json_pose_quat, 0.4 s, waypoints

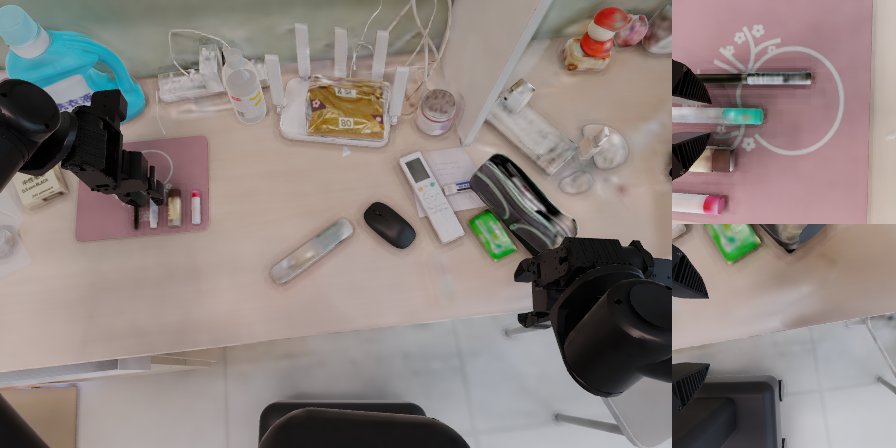R 286 -290 111, 0 0 -100, -100 5 0, 53. L 487 384 38, 0 0 -100, 12 -99 0, 24. Camera 167 11 849, 32 1 -95, 1 -100 -1
{"right": {"position": [0.286, -0.290, 0.111], "rotation": [0.001, -0.689, 0.725, 0.002], "gripper": 0.053}, "left": {"position": [0.487, 0.384, 0.038], "rotation": [0.000, 0.998, 0.060, -0.002], "gripper": 0.024}}

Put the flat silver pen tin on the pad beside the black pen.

{"right": {"gripper": 0.054}, "left": {"position": [0.486, 0.384, 0.052], "rotation": [-0.002, 0.998, 0.061, -0.002], "gripper": 0.053}}
